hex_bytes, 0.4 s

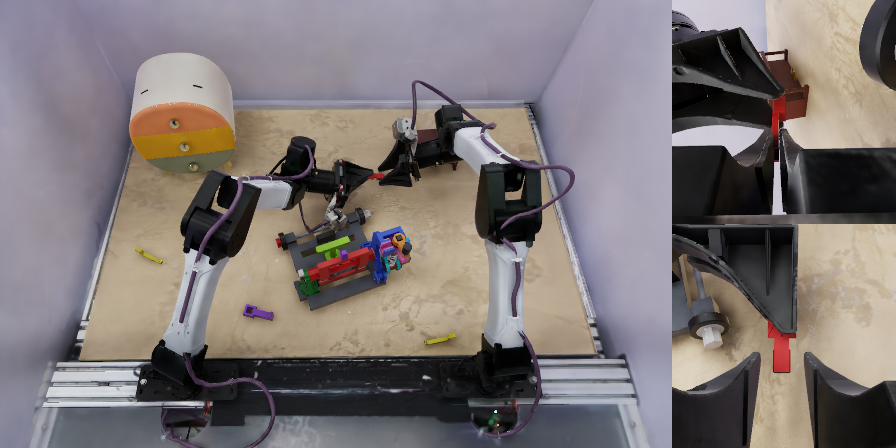R 118 887 635, -95 31 -2, -2 2 100, 36. L 80 891 630, 97 22 0, -22 97 -4, 5. Camera 966, 0 87 49, 100 0 0

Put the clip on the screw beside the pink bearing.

7FE8097FE80E806810FFF7FC800800800800800FFF
